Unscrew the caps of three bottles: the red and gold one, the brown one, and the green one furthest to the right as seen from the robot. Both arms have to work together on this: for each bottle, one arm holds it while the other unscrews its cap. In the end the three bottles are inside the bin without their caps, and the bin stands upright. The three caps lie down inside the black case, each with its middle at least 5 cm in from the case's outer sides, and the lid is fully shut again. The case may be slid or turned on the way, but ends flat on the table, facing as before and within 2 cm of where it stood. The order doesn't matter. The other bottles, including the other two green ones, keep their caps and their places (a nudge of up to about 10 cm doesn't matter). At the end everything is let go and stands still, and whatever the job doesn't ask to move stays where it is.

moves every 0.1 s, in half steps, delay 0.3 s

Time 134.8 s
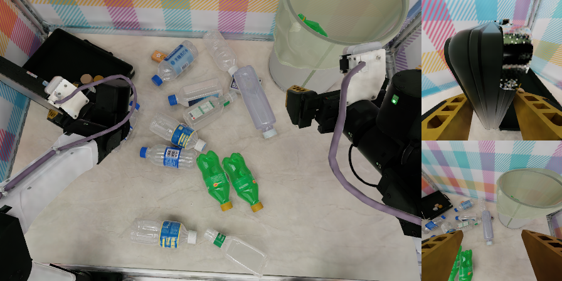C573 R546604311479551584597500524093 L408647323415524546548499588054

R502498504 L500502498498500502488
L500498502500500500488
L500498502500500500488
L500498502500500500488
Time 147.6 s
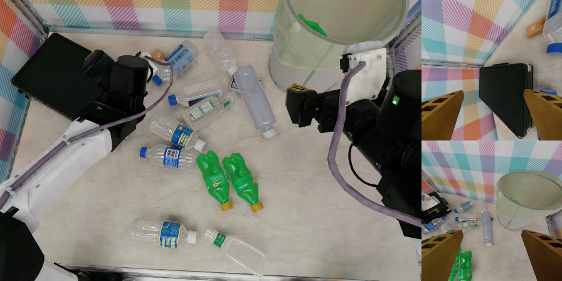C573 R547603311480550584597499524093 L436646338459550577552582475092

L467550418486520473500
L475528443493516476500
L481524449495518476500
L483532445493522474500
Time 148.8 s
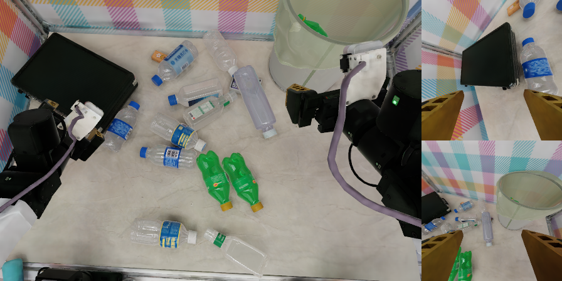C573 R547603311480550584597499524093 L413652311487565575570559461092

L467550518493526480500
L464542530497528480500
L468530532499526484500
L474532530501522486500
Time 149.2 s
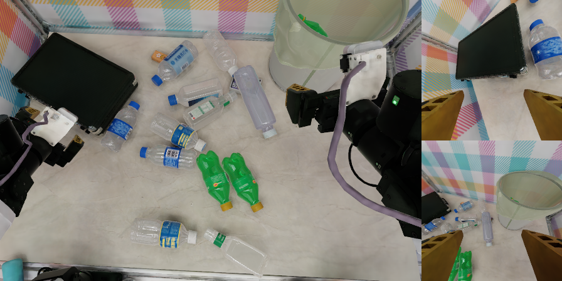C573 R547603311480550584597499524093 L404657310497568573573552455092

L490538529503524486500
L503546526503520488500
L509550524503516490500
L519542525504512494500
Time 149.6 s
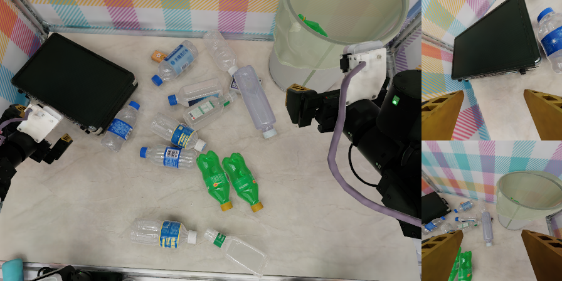C573 R547603311480550584597499524093 L397660313505569572573547450092

L523544523504512494500
L529546522502510494500
L535546524500510492500
L535546524498508492500
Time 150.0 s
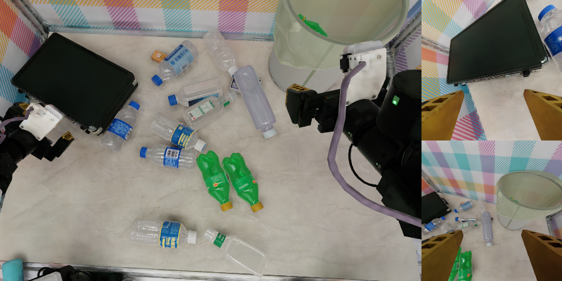C573 R547603311480550584597499524093 L396663316507568573572547449092

L531544522496504492500
L536538532496498492500
L541532544498494494500
L545526556500490494500
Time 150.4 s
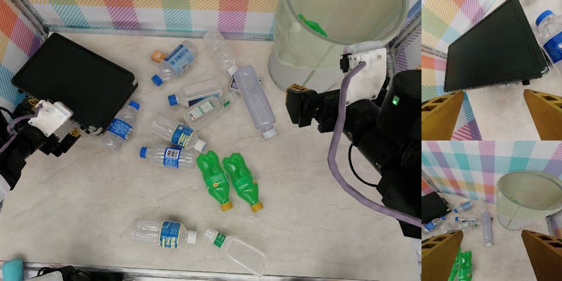C573 R547603311480550584597499524093 L401665319510568573570547447092

L544520562502486496500
L544518566502484496500
L542514570504482496500
L536516572504482494500
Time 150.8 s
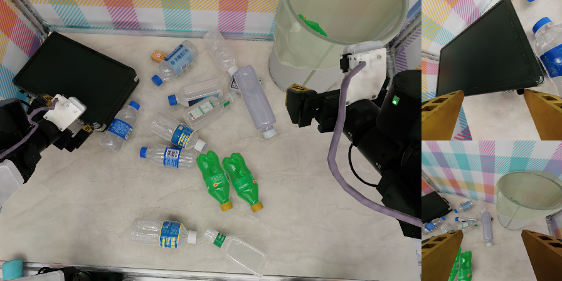C573 R547603311480550584597499524093 L408667324508570571572546447092

L534518572504480494500
L519520553504484496500
L517522549502486496500
L515522545502486496500
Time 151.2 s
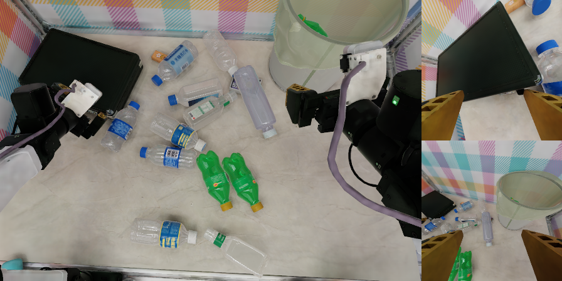C573 R547603311480550584597499524093 L415666333504569572575546452092

L513522545502488496500
L514524541502490496500
L512526535500492496500
L512528535500492496500
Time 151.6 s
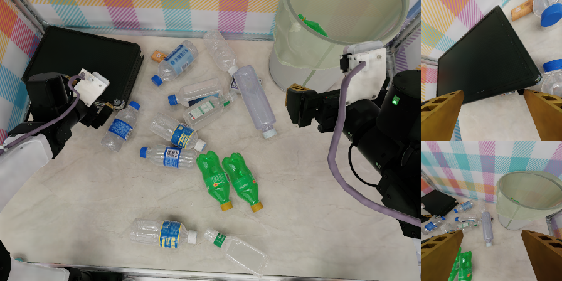C573 R547603311480550584597499524093 L418666339500568573577546457092

L508530528498494496500
L507534524498494496500
L507536522496494496500
L511540523496494498500
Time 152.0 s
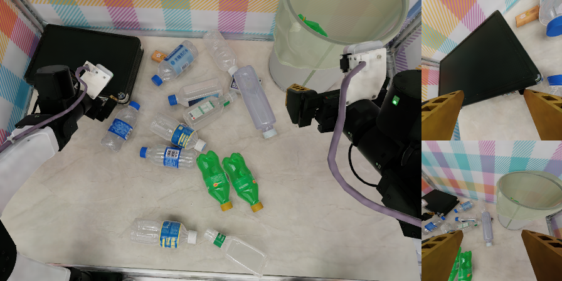C573 R547603311480550584597499524093 L420665343498567574579547460092

L513544523494494498500
L511546517494496498500
L507550512492498496500
L504552506492498496500
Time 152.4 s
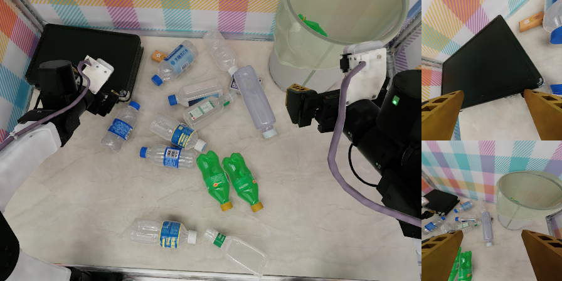C573 R547603311480550584597499524093 L421663346496566575580547463092

L504552506490498497500
L504552504490500499500
L504554504490500499500
L504554498490500499500
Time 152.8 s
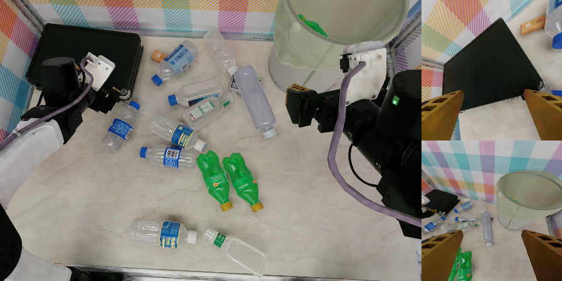C573 R547603311480550584597499524093 L421663347496565576580547464092

L502552494490500499500
L501552488488502501500
L501552482484502501500
L501552478482502503500
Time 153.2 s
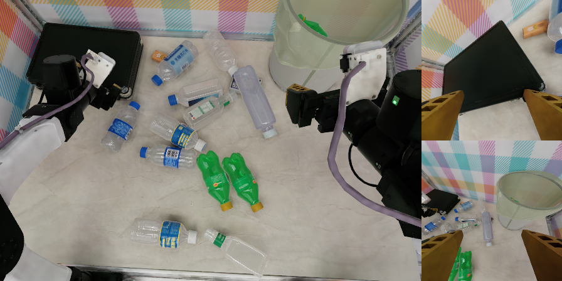C573 R547603311480550584597499524093 L422662349496563578581547466092

L501550478482502503500
L501550476482502503500
L501550476482502503500
L500500500500500500500
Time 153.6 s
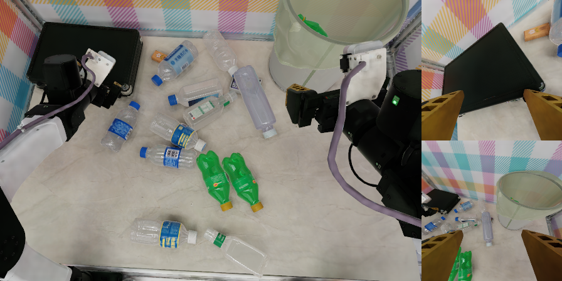C573 R547603311480550584597499524093 L422662350496562578582547467092

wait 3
L505482478
L510464455498500498500
L524464429490496493494
L537464406483492487494
L535452418487490485488
L534444422491486480488
L532452420489482479488
L530462420487482479488
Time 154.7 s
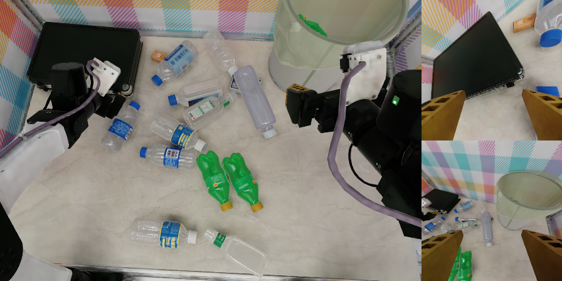C573 R547603311480550584597499524093 L427665340498571571584540462083

L535466416485482477488
L537466414483480475488
L533466418485482477488
L535466416485480477488
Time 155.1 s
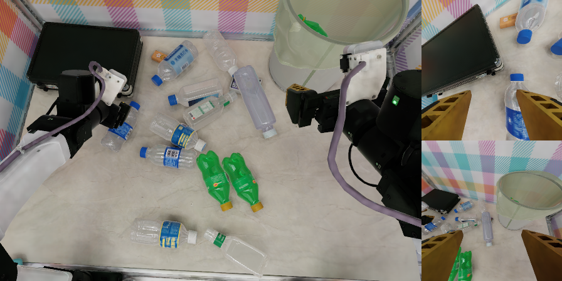C573 R547603311480550584597499524093 L434665330500578563589529464064

L537470410483480475488
L535472414483482475488
L533482414483482475488
L533494416483482475488
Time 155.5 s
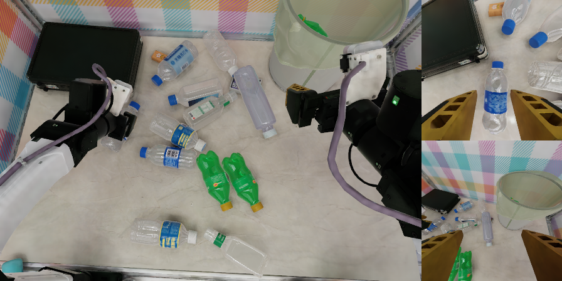C573 R547603311480550584597499524093 L440665319503585553594516469046

L524512431489488479488
L515522451495492482488
L505526474503494484488
L506522496511496485488
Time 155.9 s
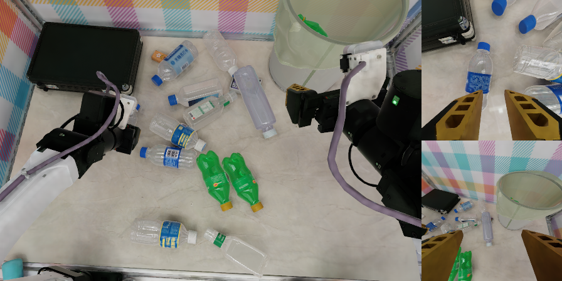C573 R547603311480550584597499524093 L445670308505590543597507476028

L507522512517498485489
L507528518517500487492
L482514529515494487494
L458494538515490489495
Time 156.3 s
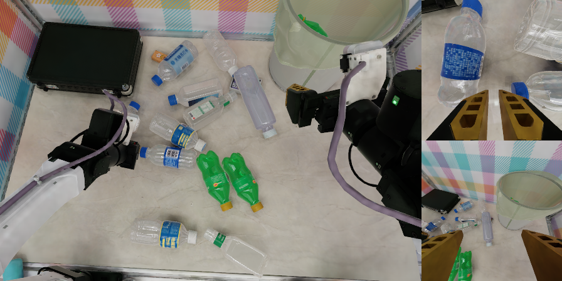C573 R547603311480550584597499524093 L444679301505592538597504478009

L439474550517486489500
L431470548518486491500
L432472546514490493500
L434472546514492493500
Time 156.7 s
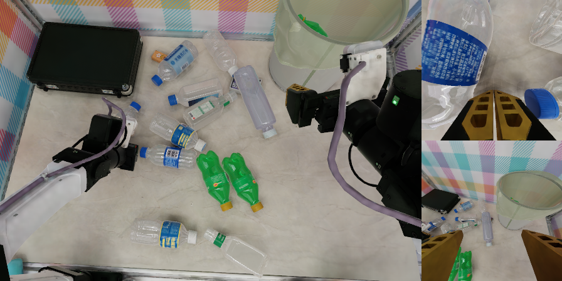C573 R547603311480550584597499524093 L438685304504592540599503485000

L435466552516492495504
L433464556518492495500
L431462558520492497500
L431462560520492497500
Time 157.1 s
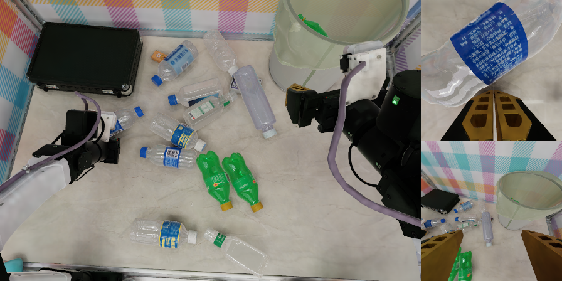C573 R547603311480550584597499524093 L426686307501592539600502494000

L429460560520492497500
L429458560522492497500
L430430544530490494514
L431402528538490492509
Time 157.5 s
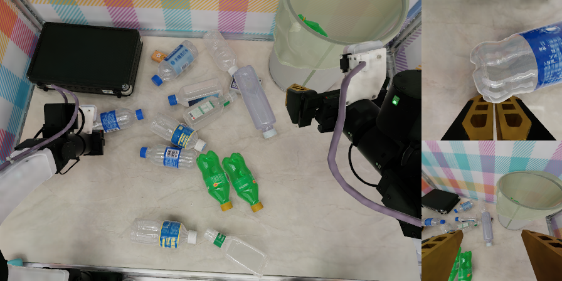C573 R547603311480550584597499524093 L414686312497591541600502503000

L435372522547490489513
L437346518555490489507
L440358535557490489523
L443384551553492485519
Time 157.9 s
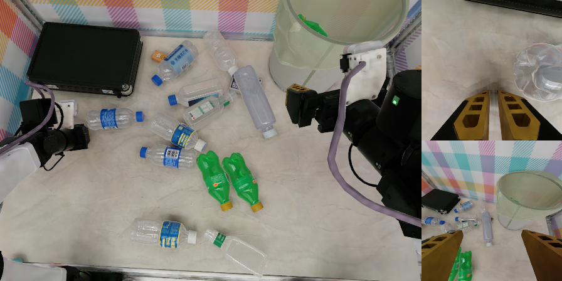C573 R547603311480550584597499524093 L402682314495589546599498514011

L451412557547496485509
L450420573547496483520
L445424591547496483519
L440424602549494483510
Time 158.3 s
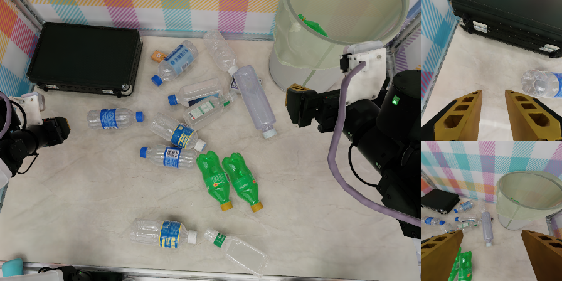C573 R547603311480550584597499524093 L392671317496580560597490521034

L456424579543498490500
L456420577543496490520
L450416581545496489520
L441418589545494487511
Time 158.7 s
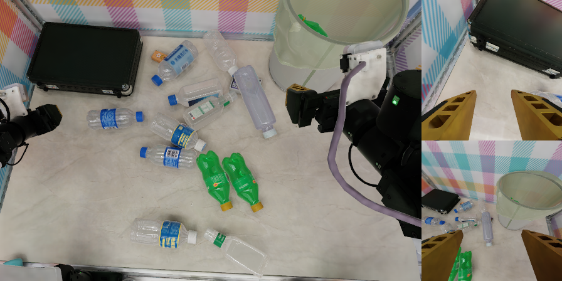C573 R547603311480550584597499524093 L384671327498573568595479525053

L448420573542496492500
L457420562540498494520
L463418558538500494520
L463420556536500496510
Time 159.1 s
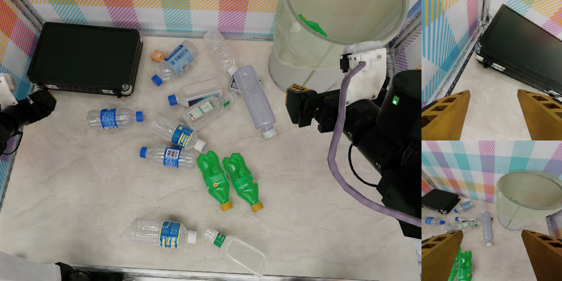C573 R547603311480550584597499524093 L377670336499566575591470527073

L463422550534498498500
L468424542532500498500
L472424538530500500500
L472424536530502500500
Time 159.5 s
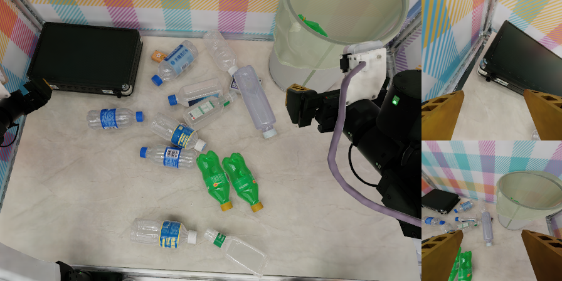C573 R547603311480550584597499524093 L374668342500561580589464527091

L472424534528502500500
L472426534528502502500
L472426532528500502500
L477428525526502503500
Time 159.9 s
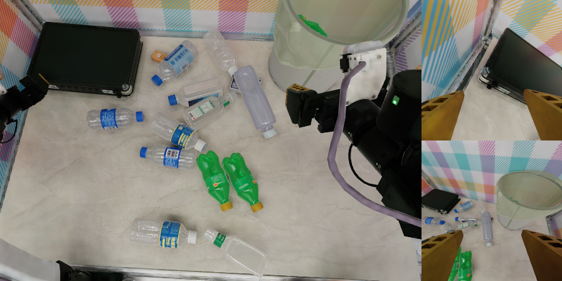C573 R547603311480550584597499524093 L372668345500558582588460527091

L479428521524502505500
L481428519524504505500
L483426519524504507500
L483428517522504507500
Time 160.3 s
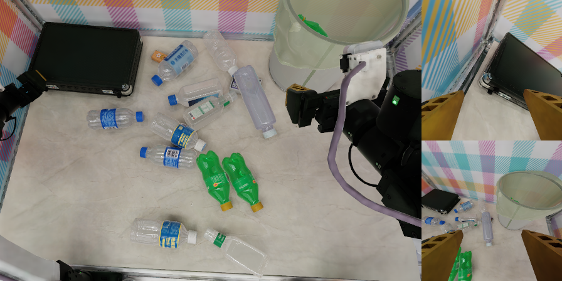C573 R547603311480550584597499524093 L370668346500556583587459528091

L483430517522504507500
L487436515520502507500
L493450510514502505500
L500462504510502503500
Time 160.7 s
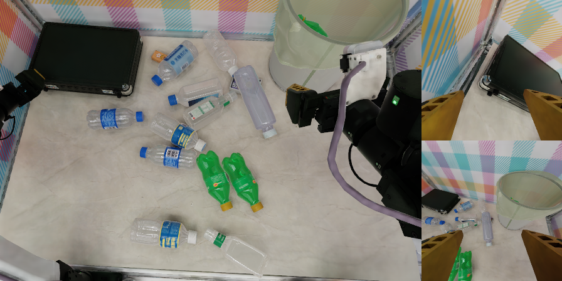C573 R547603311480550584597499524093 L369665347501553585587458526091

L502470502506502502500
L500474500
L498478498
L498480498
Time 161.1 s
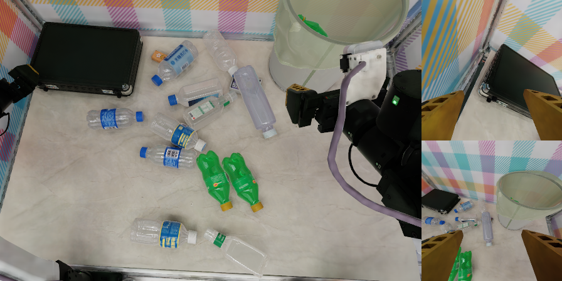C573 R547603311480550584597499524093 L368662349501549587588458523091

L498488498
hold
L500504498
L502508498
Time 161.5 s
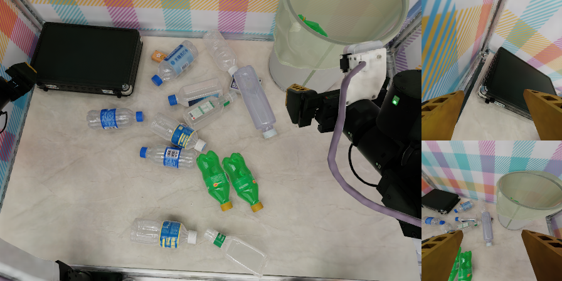C573 R547603311480550584597499524093 L368659349501547588588458521091

L500508498
L500506498
L500506498
L500506498
L500506498
L500506498
L500506498
L503522514
L504536530
L506550544
L507576552494498498500
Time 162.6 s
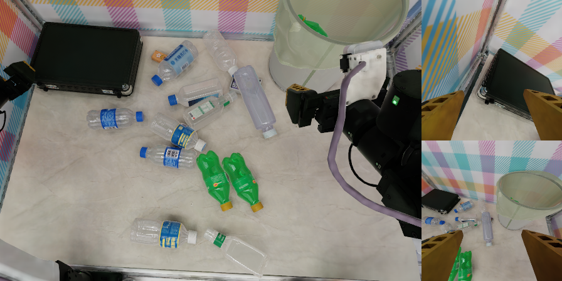C573 R547603311480550584597499524093 L368658349501546589588458521091

L513590549492498496500
L517584547492498498500
L512566543
L506556542
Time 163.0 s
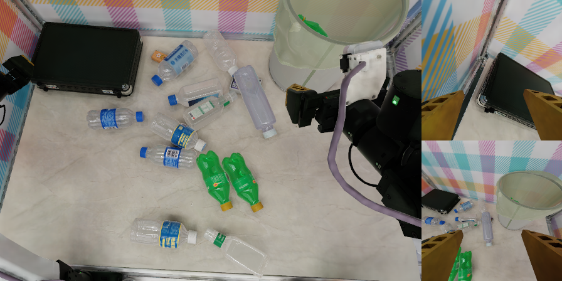C573 R547603311480550584597499524093 L368661355502546589588457521091

L520548527498510500500
L533544512496524498500
L546540499494534498500
L558540491492542496500
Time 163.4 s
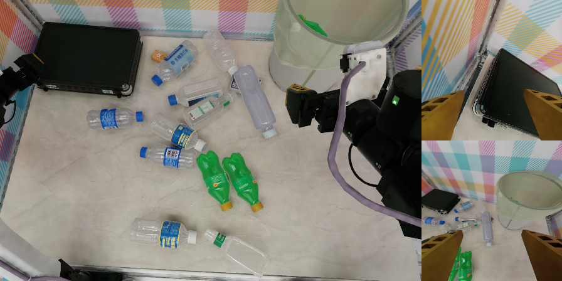C573 R547603311480550584597499524093 L368665359502547588588457521091

L565550480490532497500
L563554472490518497500
L558552471490508497500
L547540475492506498500
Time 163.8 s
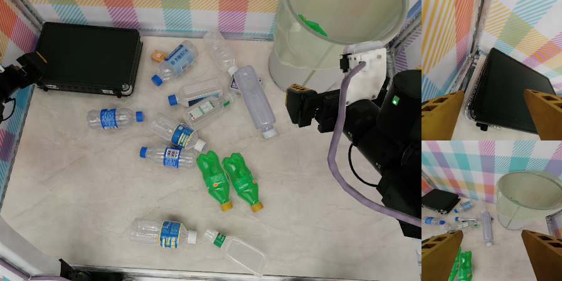C573 R547603311480550584597499524093 L373663360514545588589456508091

L549516487
L551512489498504500500
L555512489
L555512489
